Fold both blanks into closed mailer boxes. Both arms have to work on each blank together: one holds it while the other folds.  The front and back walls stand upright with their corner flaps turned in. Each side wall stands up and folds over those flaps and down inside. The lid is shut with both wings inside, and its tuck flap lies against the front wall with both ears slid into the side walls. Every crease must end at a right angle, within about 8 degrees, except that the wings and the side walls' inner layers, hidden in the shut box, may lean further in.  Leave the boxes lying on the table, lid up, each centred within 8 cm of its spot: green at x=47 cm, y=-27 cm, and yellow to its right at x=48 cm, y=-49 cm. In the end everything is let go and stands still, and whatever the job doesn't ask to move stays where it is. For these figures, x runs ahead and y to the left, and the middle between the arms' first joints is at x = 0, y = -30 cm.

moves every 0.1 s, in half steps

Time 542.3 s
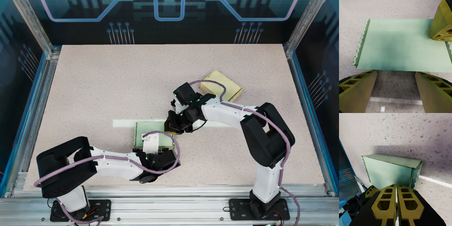C560 R498727362443582499582557502000 L482734347497572570600502503076

R499508501 L506492506
R499508501 L506492506
R499508501 L506492506
R499508501 L506492506
R499508501 L506492506
R499508501 L506492506
R499508501 L506492506
R499508501 L506492506
R499508501 L506492506
R499508501 L506492506
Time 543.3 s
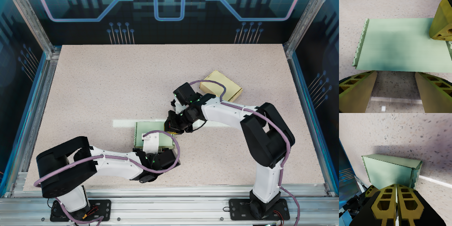C560 R498727362443582499582557502000 L482735348497572569600503502076

R499508501 L504492504
R499508501 L504492504
R499508501 L504492504
R499508501 L504492504
R499508501 L504492504
R499508501 L503492503
R499508501 L503494503
R499508501 L503494503
R499508501 L501494504
R499508501 L501494504
R499508501 L501494504
R499508501 L501494504
R499508501 L501494504
R499508501 L500494503
R499508501 L500494503
R499508501 L500496503
R499508501 L500496503
R499508501 L500496503
R499508501 L503496494
R499508501 L504498487
R499508501 L503498489
R499508501 L503500483
R499508501 L500504477
